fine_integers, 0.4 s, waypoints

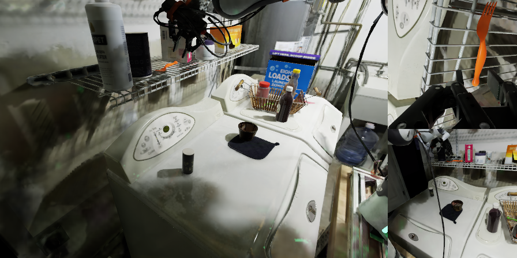R 770 88 378, 49 -14 -86, 86 26 45, 34. Camera 287 661 505, 49 -69 -53, -80 -59 3
76963,8779,37847,16379,20601,2758,3350

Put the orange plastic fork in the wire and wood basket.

79488,7951,37950,16137,20845,3206,3376
